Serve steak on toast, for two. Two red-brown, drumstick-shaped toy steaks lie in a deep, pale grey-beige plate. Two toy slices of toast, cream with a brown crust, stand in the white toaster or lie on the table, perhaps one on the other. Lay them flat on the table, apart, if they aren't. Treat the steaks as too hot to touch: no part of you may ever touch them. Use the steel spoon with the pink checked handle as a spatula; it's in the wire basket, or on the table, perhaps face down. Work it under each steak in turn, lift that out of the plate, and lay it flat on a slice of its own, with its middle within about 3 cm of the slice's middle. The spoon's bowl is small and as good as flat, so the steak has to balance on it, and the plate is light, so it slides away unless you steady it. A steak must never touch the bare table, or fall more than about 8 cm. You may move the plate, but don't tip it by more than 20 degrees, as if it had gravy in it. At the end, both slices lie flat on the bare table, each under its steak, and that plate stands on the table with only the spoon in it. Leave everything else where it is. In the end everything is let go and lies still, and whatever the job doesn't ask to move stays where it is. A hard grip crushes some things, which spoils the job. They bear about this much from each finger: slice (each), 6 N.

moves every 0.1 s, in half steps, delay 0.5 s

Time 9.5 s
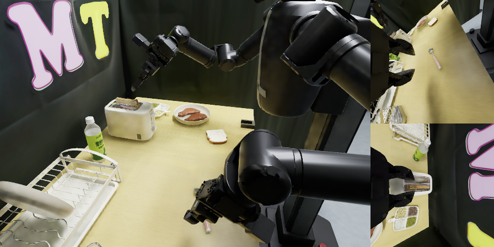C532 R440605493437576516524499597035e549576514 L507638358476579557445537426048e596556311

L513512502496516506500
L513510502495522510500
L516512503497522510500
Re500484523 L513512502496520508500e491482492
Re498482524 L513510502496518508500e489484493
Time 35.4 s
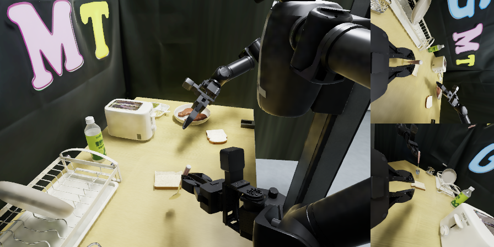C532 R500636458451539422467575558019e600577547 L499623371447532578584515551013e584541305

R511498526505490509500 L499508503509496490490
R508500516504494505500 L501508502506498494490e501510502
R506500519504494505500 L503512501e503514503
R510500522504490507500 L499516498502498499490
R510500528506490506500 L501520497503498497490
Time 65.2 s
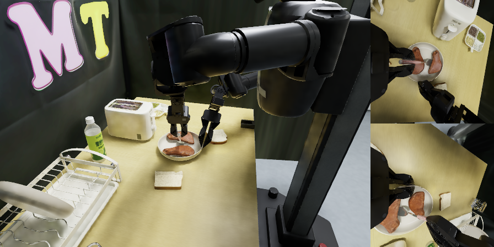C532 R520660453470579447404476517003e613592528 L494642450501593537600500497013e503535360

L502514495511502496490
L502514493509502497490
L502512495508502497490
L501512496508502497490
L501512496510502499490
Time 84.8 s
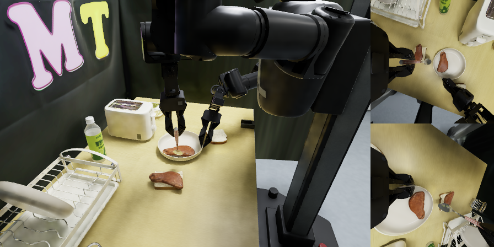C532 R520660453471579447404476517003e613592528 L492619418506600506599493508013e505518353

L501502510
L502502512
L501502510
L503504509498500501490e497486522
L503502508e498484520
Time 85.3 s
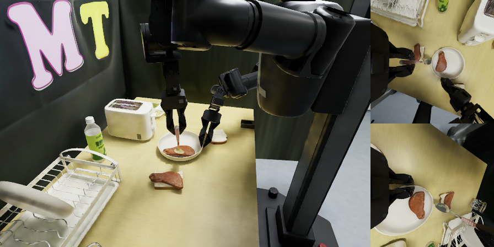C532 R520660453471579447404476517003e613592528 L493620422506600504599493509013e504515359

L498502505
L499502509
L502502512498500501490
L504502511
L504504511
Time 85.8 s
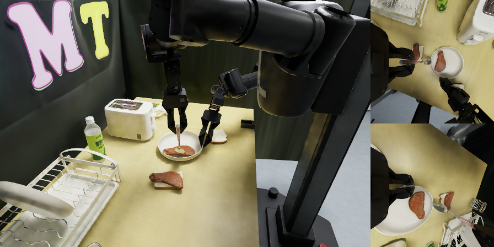C532 R520660453471579447404476517003e613592528 L494620424506600503599494509013e503514362

L503504509497502499490e499490522
L501502510e499488522
L499500504
hold
hold
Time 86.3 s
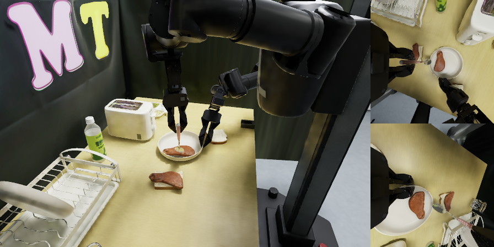C532 R520660453471579447404476517003e613592528 L494621426506600502599494509013e503512365

hold
L499514504506498500490
L499526504515498501490
L503532497517498501490
L506526494514498497490
L506526498508500497490
L502528499
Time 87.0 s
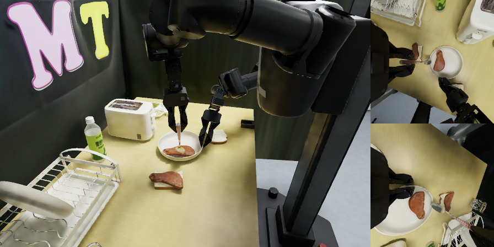C532 R520660453471579447404476517003e613592528 L494622428506600505599494509013e503513365

L504526501
L503524501
L500522506
L499524498513500500490
L499526492525500500490
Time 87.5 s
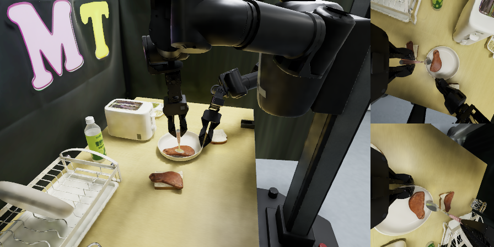C532 R520660453471579447404476517003e613592528 L494628427506599513599493509013e504517358

L506524481522498497490
L509524489525498498490
L507528496531498498490
L508522480520498495490
L507510472
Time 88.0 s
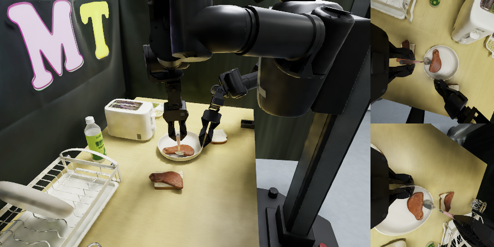C532 R520660453471579447404476517003e613592528 L493634427505597524599493507013e506522352

L504508486
L500514494
L500514500
L501512502
L501508515
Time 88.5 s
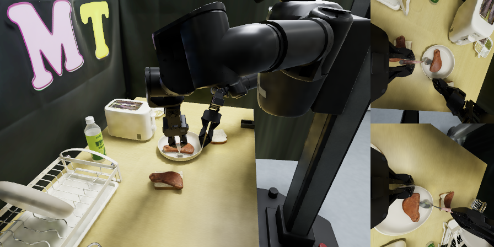C532 R520660453471579447404476517003e613592528 L494638425507592539599490506013e511528339

L501506523
L501502529
L500500532
L498500526
L498500526
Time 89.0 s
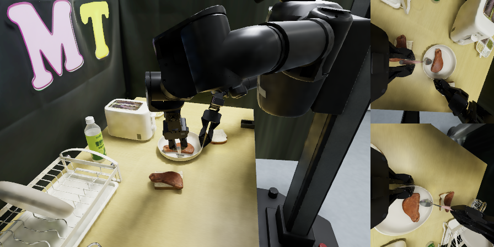C532 R520660453471579447404476517003e613592528 L494641425507592539599490507013e511529340

L499502528
L501500529
L501500529
L499500528
L501500527
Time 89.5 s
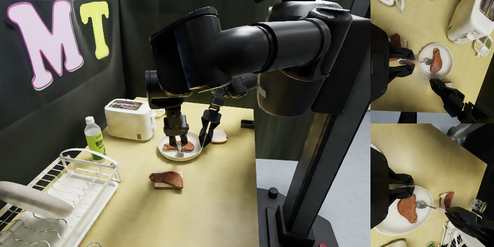C532 R520660453471579447404476517003e613592528 L494641431507592539599490507013e508529344

L501500521
L500500519
L500502519
L500502519
L501500516
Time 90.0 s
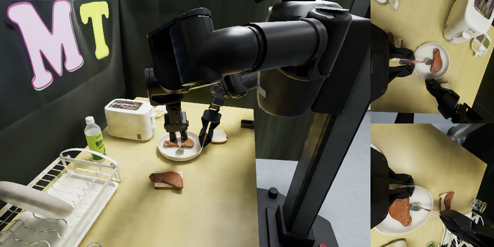C532 R520660453471579447404476517003e613592528 L494641438507592539599490507013e506530350

L501500515
L501500515
L499500511
L499500511
L501500510
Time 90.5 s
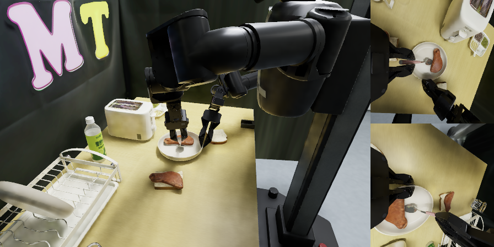C532 R520660453471579447404476517003e613592528 L494641442507592539599490507013e505531353

L502500512
L502500512
L502500512
L502500512
L502502512
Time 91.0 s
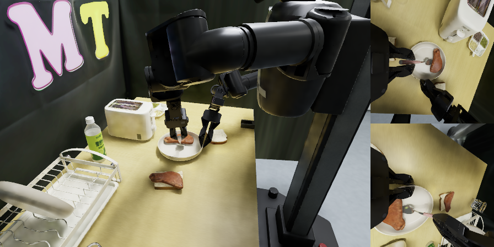C532 R520660453471579447404476517003e613592528 L494641444507592539599490507013e504531356

L501502515
L503500514
L502500512
L501500508
L502500506
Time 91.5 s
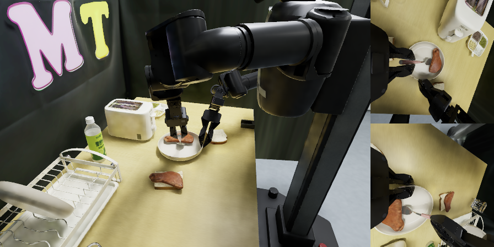C532 R520660453471579447404476517003e613592528 L494641447507592539599490507013e503531357

hold
hold
hold
hold
hold
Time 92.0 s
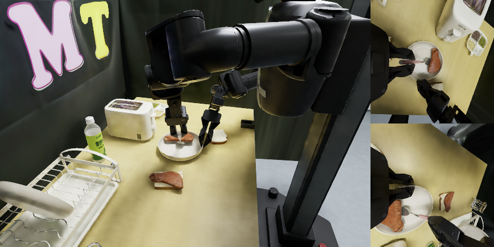C532 R520660453471579447404476517003e613592528 L494641449507592539599490507013e503532359

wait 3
L499504498503500501490
L499506498506498500490
L499512496513498500490
L498516494515498501490
L501516491513496500490
L502514493512498498490
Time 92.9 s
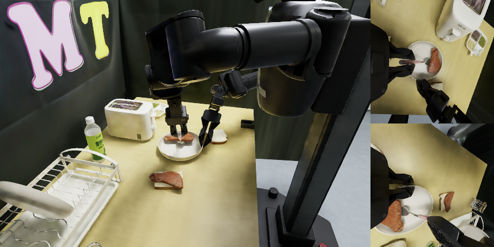C532 R520660453471579447404476517003e613592528 L494641449506592540599490506013e503532358

L501514496512498498490
L500514494510498499490
L499512492508498499490
L500510494506498500490
L499510496508498499490
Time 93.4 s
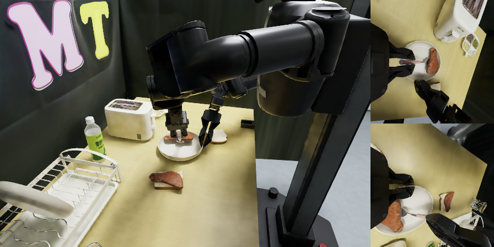C532 R520660453471579447404476517003e613592528 L494644450506586550599490506013e505536352

L499510496509498501490
L498512494509498501490
L497510497511498501490
L499508496508498499490
L499510496508498499490
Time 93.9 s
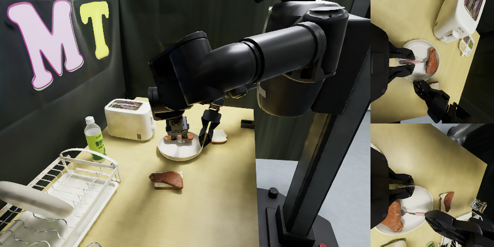C532 R520660453471579447404476517003e613592528 L495646450506581558599489506013e508540348

L497510499511498501490
L499510496510498499490
L499508496508500499490
L497506497506500500490
L497504497
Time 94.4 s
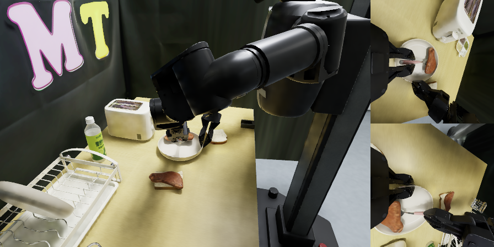C532 R520660453471579447404476517003e613592528 L494648450505576565599489506013e510543345

L496502495
L499500496
L499500496
L497500497
hold
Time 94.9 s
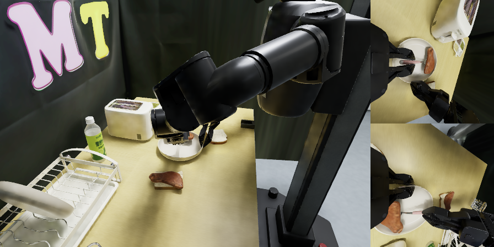C532 R520660453471579447404476517003e613592528 L494650451505571570599488506013e511546343

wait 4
L499500498503500501490
L499500496504500501490
L500502494508500499490
L502504493513500500490
L502508489515498499490
L502508489515498499490
L501506491511500501490
L502504493511500501490
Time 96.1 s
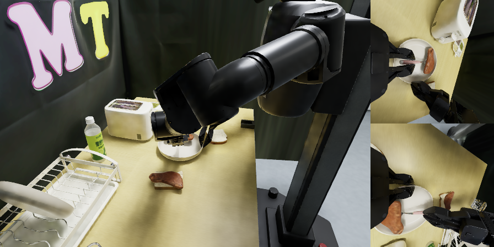C532 R520660453471579447404476517003e613592528 L494649450505569572599488505013e513547342

L500500494515500499490
L497500491515500499490
L492496490515500501490
L492494494515500501490
L494496494513498500490
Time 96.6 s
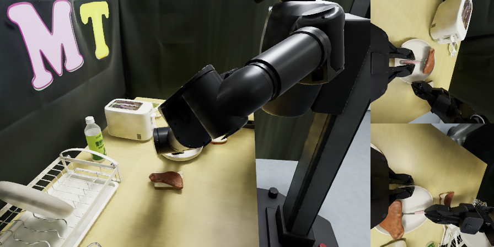C532 R520660453471579447404476517003e613592528 L494650449504560580599488504013e516551339

L497498497508500499490
L497498499
L496498501
L502496506
L502496506
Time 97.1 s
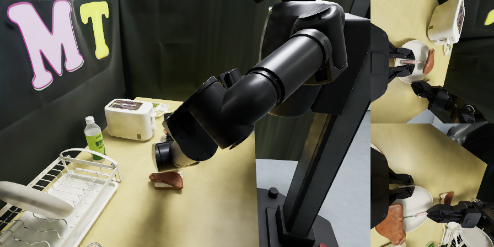C532 R520660453471579447404476517003e613592528 L492649447504549587599488503013e518555337

L502496506
L502496506
L502498506
L503498503
hold
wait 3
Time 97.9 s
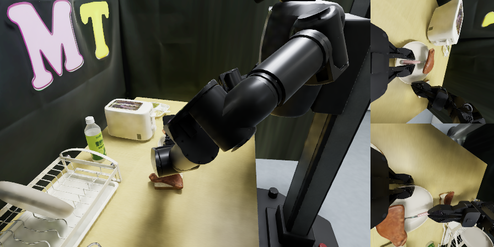C532 R520660453471579447404476517003e613592528 L492649446504547588599488502013e519556337

R500500500500502500514
R500500500500502500506 L497500499
R500494500500500500512 L498498501
R497488503501500502509 L498496501
R499480511501500502511 L496496501
R503474516501502502507 L496498499
R504472518 L496498501
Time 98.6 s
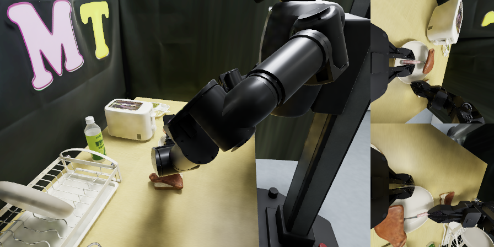C532 R521661453471580447404477518009e613592528 L492649447504547588599487502013e519556337

R505476513 L496498501
R505478513 L496496501
R509476514
R511474515 L499498503
R511474515 L500498500
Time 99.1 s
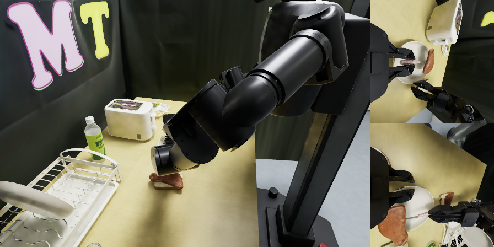C532 R523656455471580447404477518020e615590530 L492648447504547588599488502013e519556337

R511474515 L498498501
R511474515 L498498501
R506482511
R505484513 L501498502
R508480518
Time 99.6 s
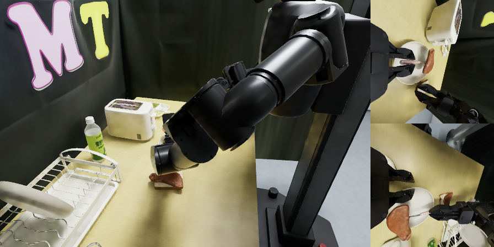C532 R526652458471580447404477518020e618587533 L492647447504547588599488502013e519556337

R508476523 L501498502
R508476523 L503498501
R506478523 L503498501
R505478521 L503498501
R507476521 L503498501
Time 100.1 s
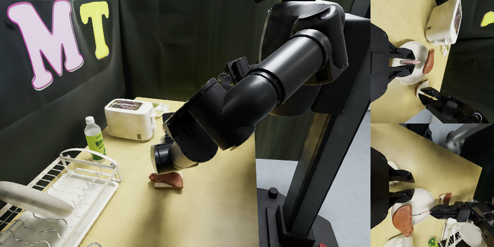C532 R530648461471580447404477518020e622583537 L492647448504547588599488502013e519556337

R503482516
R500484519501500502506 L504500501
R500482523499500503506 L506500500
R499480528501500502505 L509500501
R500482530e515484507 L509502501
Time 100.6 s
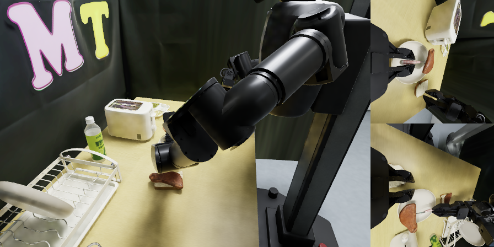C532 R532643466471580447404477518020e625579541 L492646448504547588599488502013e519555337

R500480525e516484505 L509502501
R500482525 L508502499
R501482527 L510500499
R500484525 L508500499
R500482525501500502505 L511502501
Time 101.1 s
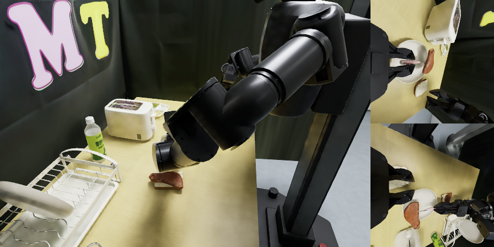C532 R534640471472580447404477517026e627574544 L493646449504547588599488502013e519555337

R500482525499500503505 L513502502
R499482528 L515502501
R500484532 L515502501
R500484532 L515502501
R502486531 L517502501
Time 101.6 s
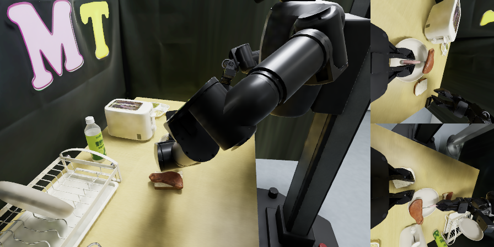C532 R535637477472580447404478517027e631569546 L495646449504547588599488502013e519555336

R501486529 L517502501
R501486527 L515502501
R501486527 L515502501
R501484529 L519504500
R500484530 L521504499
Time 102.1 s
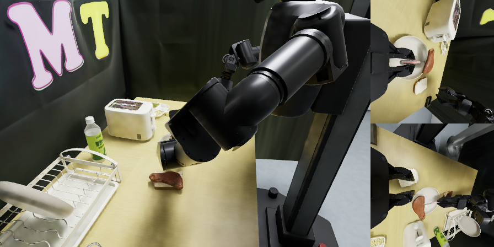C532 R536633483471579446404477517031e634564548 L498645450504547588599488502013e519555336

R500484530 L522504501
R501484529 L520502502
R501486529 L522502501
R500486530 L521504499
R499486528 L519504500
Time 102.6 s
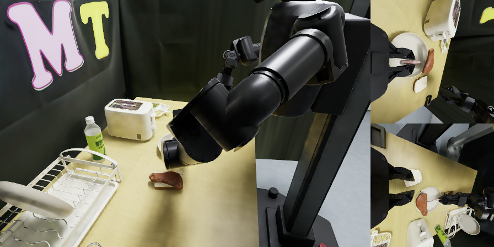C532 R537629490472579446404477517031e638561548 L502645451504547588599488502013e520555335

R499486528503502501506 L522504501
R500488530503502501506 L523502500
R500488530501502502505 L528502501
R500488532 L526504502498502501490
R500486532 L528504501
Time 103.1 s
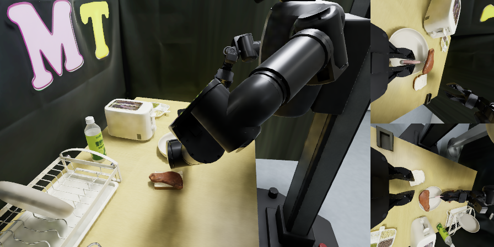C532 R538626496472579446404477517031e641559547 L505645451504547588599488502013e520555335

R500486532 L525502500
R500488530 L525502500
R498490530 L526504502
R498490532 L528504503
R499490534 L530502502
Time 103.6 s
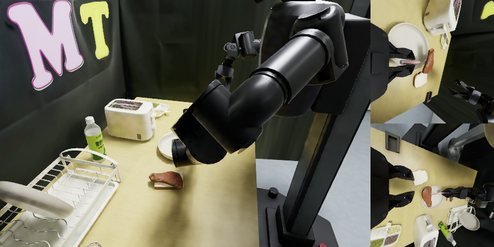C532 R539624503471579446404477517037e643559545 L510645452504547588599489502013e521555334

R498492532 L532502500499502498490
R498492532e502508493 L530502500
R500490532e502508493 L528504501
R496490527 L523502500
R496490527 L525504500
